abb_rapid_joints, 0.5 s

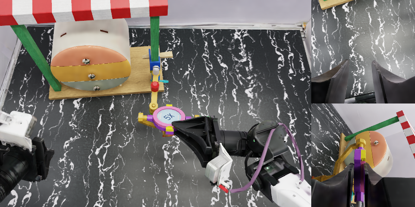R joints 27 66 26 43 -62 -59, 226 -37 245, 2 100 2, 44 -2 90, 16. L joints -1 31 55 -59 10 6, 172 277 238, 81 -17 -56, -21 -98 1, 36. Camera -7 10 853, 44 1 -90, 3 -100 0
T_ROB_R: MoveAbsJ [27.1,65.8,26.0,43.5,-61.5,-59.3], vmax, fine, tool0;
T_ROB_R: g_MoveTo 16.4;
T_ROB_L: MoveAbsJ [-0.7,31.2,54.6,-58.6,9.6,6.3], vmax, fine, tool0;
T_ROB_L: g_MoveTo 36.0;

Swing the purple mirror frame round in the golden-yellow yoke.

T_ROB_R: MoveAbsJ [29.5,71.8,17.9,59.0,-58.4,-88.0], vmax, fine, tool0;
T_ROB_R: g_MoveTo 0.6;
T_ROB_L: g_MoveTo 35.6;
